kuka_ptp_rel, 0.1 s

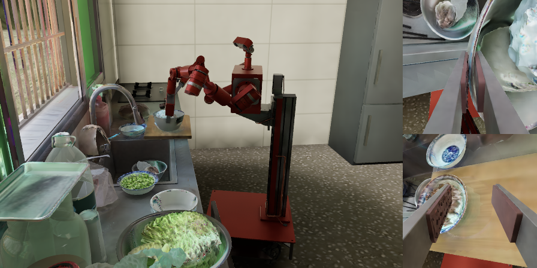R joints 157 -107 -75 -100 4 129 -2, 538 -167 221, 55 42 -72, 24 -91 -34, 41. L joints -48 48 35 -112 -124 57 -69, 468 283 187, 19 -32 -93, 19 -92 35, 5. Torso joints 589. Base. Head 31 46. Camera 14 2092 784, 14 -93 -34, -99 -15 0

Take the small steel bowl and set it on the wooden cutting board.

R: PTP_REL {A1 0.15, A2 -1.12, A3 -0.89, A4 0.16, A5 -0.72, A6 -0.26, A7 0.95}
R: GRIP(39.7)
L: PTP_REL {A1 1.56, A2 5.21, A3 -1.18, A4 3.35, A5 -1.01, A6 -1.17, A7 -1.40}
L: GRIP(0.0)
